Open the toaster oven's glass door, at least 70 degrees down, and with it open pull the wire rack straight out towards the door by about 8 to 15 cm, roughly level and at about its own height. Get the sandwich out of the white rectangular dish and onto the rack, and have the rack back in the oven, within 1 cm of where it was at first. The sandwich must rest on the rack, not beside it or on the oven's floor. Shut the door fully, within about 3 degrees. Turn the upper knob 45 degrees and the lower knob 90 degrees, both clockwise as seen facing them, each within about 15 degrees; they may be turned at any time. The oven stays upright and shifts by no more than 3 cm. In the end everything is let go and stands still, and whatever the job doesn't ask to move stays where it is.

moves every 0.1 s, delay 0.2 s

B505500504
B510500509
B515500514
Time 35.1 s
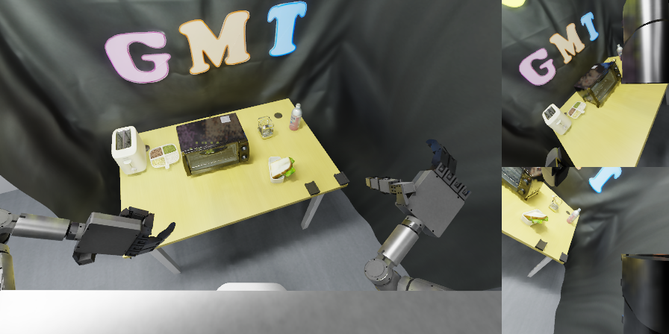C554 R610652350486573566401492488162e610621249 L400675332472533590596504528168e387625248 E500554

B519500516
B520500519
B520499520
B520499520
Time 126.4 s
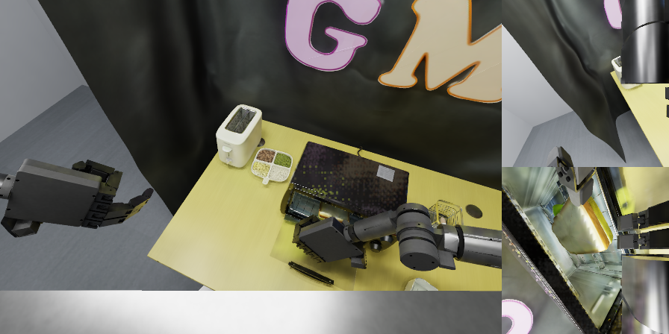C554 R562687329539537584592477467062e628604273 L394623333472533590596504529163e368615272 E500554

R501500502
R501501503
R501501503
R501500502
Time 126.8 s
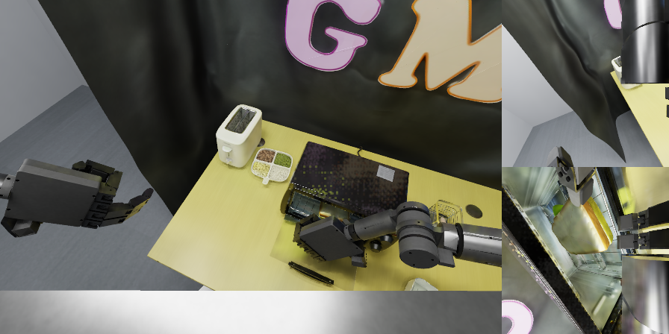C554 R562687330539537584592477467062e628603274 L394623333472533590596504529163e368615272 E500554

R501500502
R501500502
R501501502
R501501502
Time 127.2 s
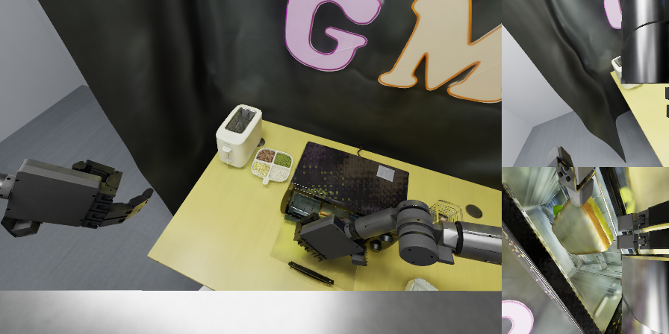C554 R563687331539537584592477467062e628603274 L394623333472533590596504529163e368615272 E500554

R501500502
hold
hold
hold
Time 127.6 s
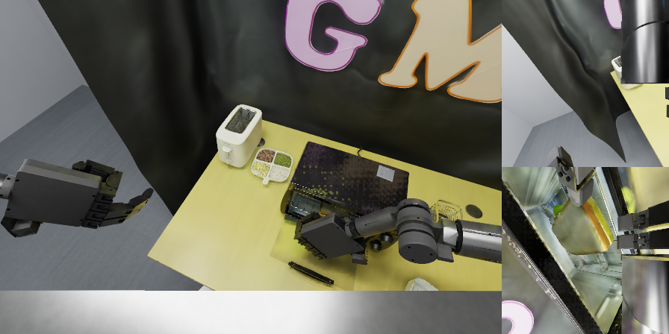C554 R563687332539537584592477467062e628603274 L394623333472533590596504529163e368615272 E500554

hold
R499499494
R498498489
R497498486
R497497486
R497497486
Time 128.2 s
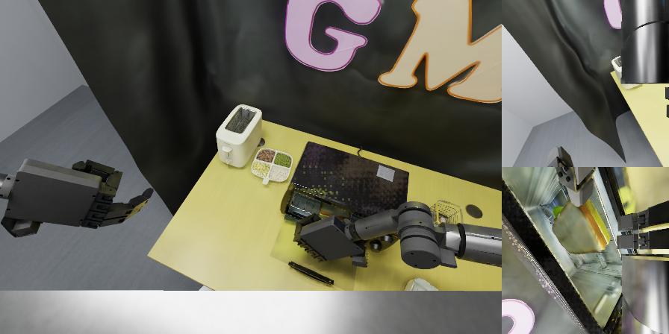C554 R562686329539536585592478467062e629603273 L394623333472533590596504529163e368615272 E500554

R497498489
R499500489499499500500
R501500487498499499500
R501500486497499499500
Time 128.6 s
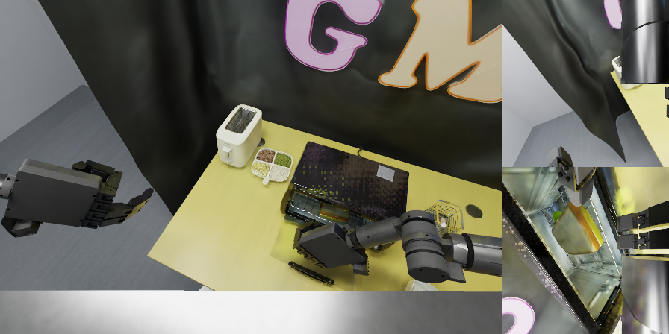C554 R561685324539537585592477468062e630604270 L394623333472533590596504529163e368615272 E500554

R500500486497499500500
R501500486497499499500
R501500486497498499500
R500500486497498500500
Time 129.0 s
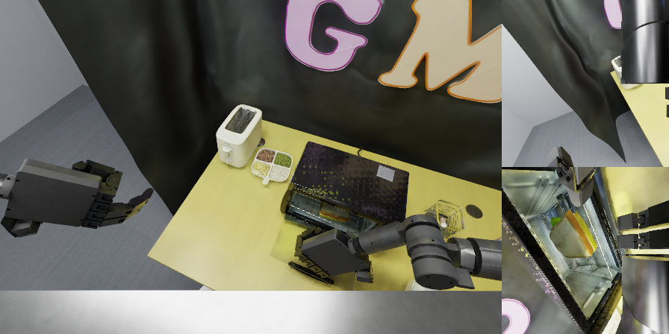C554 R561684318538539584592475470062e631604269 L394623333472533590596504528163e368615272 E500554

R501500487497499499500
R502500487497499499494
R502501487496498499494e502502496
R503502486495498499500
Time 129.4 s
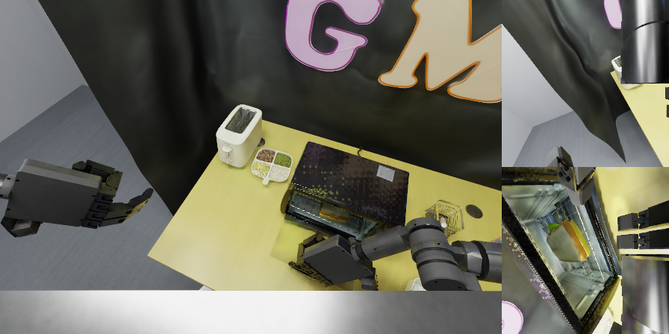C554 R562684313537543583592473473060e632604268 L394623333472533590596504529163e368615272 E500554

R502501486496499500500
R502501487496499499500
R503502487495498499500
R502501487496498499500
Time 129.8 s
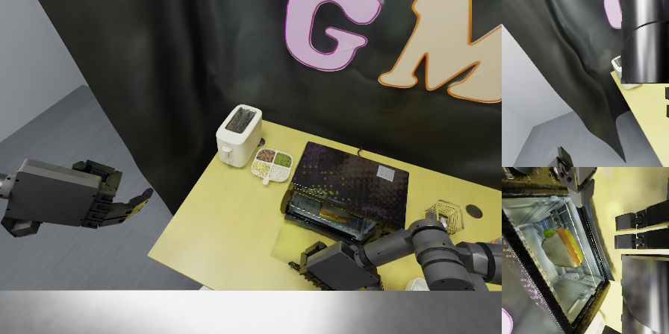C554 R563685306535548580593470477057e633604267 L394623333472533590596504528163e368615272 E500554

R503501488497499499500
R502501488496498499500
R503501487495498499500
R502501487496499499500
